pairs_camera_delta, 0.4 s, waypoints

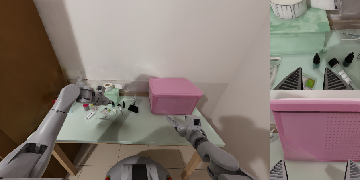R 284 186 629, 1 -18 98, 100 0 -1, 118. L -226 108 791, 7 25 96, 100 4 -9, 44. Base. Camera 597, 0 -86 -51

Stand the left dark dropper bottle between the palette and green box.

R: position x=+1 y=+0 z=+0 rotation rx=+0.0 ry=+0.1 rz=-0.1 | L: position x=+18 y=+14 z=+46 rotation rx=+0.0 ry=-0.4 rz=-0.1 grip=-1
